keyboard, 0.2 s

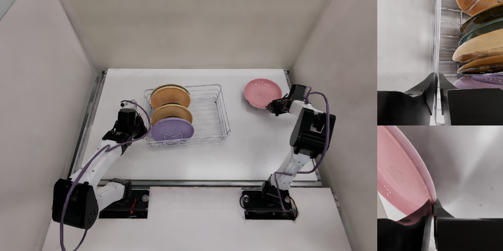R 416 883 616, -2 82 57, 22 56 -80, 4. L -208 829 459, 10 69 71, 95 -29 14, 6. Camera 940, 0 87 50, 100 0 0

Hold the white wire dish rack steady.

R> d1 f5 e1 j1 x4 L> x6
